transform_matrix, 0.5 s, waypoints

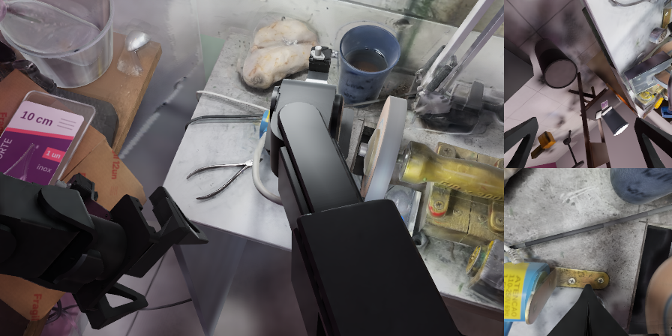R 667 -55 26, 28 -4 -96, 11 -99 8, 0. L 427 48 108, 23 -52 -82, 73 -47 50, 99. Camera 275 -99 723, 43 14 -89, 31 -95 0
right matrix: 0.954 0.115 0.276 0.667 0.131 -0.990 -0.043 -0.055 0.269 0.077 -0.960 0.026; gripper: 0.000
left matrix: 0.643 0.730 0.233 0.427 0.718 -0.467 -0.516 0.048 -0.268 0.499 -0.824 0.108; gripper: 0.099

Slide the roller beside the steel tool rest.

right matrix: 0.955 0.108 0.277 0.667 0.124 -0.992 -0.039 -0.057 0.270 0.071 -0.960 0.026
left matrix: 0.643 0.730 0.233 0.427 0.717 -0.468 -0.516 0.048 -0.268 0.499 -0.824 0.108
